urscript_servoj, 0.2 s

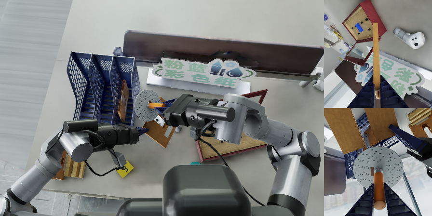R joints -63 -41 28 -126 -66 80 127, 382 56 369, 32 62 -71, -73 64 23, 18. L joints -14 69 -13 -127 94 49 -111, 338 106 247, 23 -73 -64, 36 68 -64, 10. Camera 71 49 1255, 33 0 -94, -2 -100 0
servoj([-1.0960, -0.7167, 0.4829, -2.1904, -1.1456, 1.4005, 2.2121]) # right
rq_move(211) # right
servoj([-0.2426, 1.2097, -0.2323, -2.2243, 1.6470, 0.8619, -1.9330]) # left
rq_move(230) # left

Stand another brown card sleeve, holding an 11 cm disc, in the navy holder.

servoj([-1.0346, -0.6416, 0.5453, -2.1913, -0.9811, 1.3043, 2.2430]) # right
rq_move(255) # right
servoj([-0.2393, 1.2095, -0.2306, -2.2254, 1.6481, 0.8605, -1.9309]) # left
rq_move(255) # left
